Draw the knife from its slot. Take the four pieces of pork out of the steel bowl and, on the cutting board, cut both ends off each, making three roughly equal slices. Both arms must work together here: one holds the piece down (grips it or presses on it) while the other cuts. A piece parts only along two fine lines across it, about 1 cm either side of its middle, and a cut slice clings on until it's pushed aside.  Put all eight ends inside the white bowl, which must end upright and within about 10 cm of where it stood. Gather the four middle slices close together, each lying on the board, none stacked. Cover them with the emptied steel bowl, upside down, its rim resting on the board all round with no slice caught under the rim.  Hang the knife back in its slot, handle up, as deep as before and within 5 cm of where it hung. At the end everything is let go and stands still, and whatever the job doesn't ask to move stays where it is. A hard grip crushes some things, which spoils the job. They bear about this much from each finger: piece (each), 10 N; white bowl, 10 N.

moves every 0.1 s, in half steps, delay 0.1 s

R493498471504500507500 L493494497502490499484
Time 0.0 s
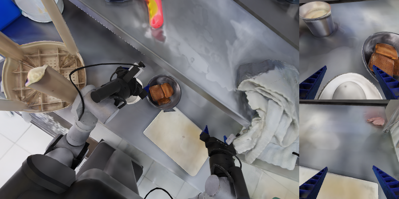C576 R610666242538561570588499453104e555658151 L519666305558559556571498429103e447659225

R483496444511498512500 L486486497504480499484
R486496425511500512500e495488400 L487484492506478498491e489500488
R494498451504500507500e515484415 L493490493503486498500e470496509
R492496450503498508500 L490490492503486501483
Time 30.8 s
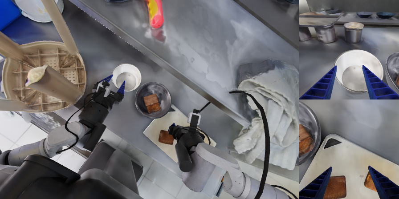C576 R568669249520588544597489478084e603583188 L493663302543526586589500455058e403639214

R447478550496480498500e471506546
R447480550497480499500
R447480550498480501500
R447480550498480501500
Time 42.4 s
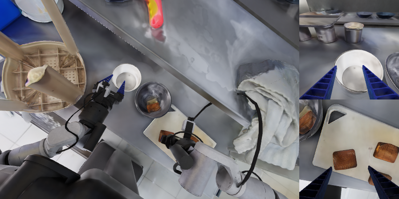C576 R557669234512597522594496467083e603596189 L493663302543526586589500455058e403639214

R464486565504480495500
R478492542502488496500
R478492542504488495500
R469492555503482493500
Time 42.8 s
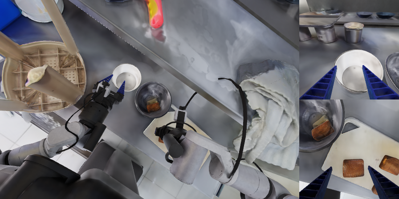C576 R551667244512596525597493479083e597594198 L493663302543526586589500455058e403639214

R464488565504480492500
R477492545504488495500
R477496545504488495500e472482526
R470498556504484495500e462484533
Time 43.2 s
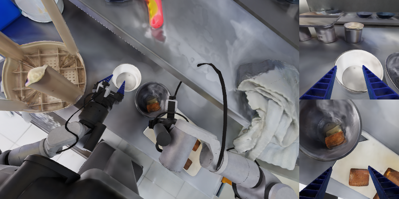C576 R545665254513595529599489490083e589592205 L493663302543526586589500455058e403639214

R467496561506482494500
R479498543504490495500
R484502537502492496500
R486506536503490498500
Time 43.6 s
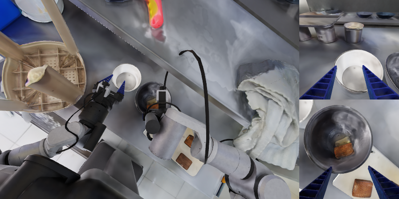C576 R539665264513594532599487500083e582591211 L493663302543526586589500455058e403639214

R486506533503492498500
R489506527502492499500
R491504523502494499500
R495504518501496497500
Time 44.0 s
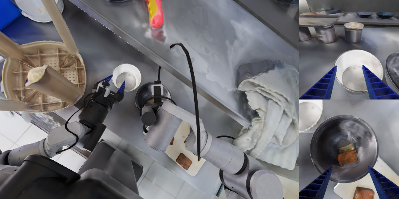C576 R536666270511593534599486506083e579591213 L493663302543526586589500455058e403639214

R496502515
R496502515502496499500
R495502513
R496502512
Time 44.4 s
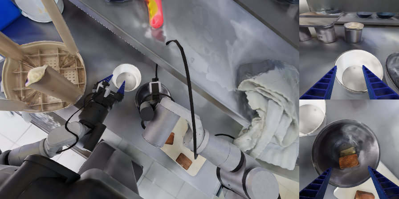C576 R535667273511593535599485509083e577592214 L493663302543526586589500455058e403639214

R496502512502496499500
R498502508
R501500504
hold
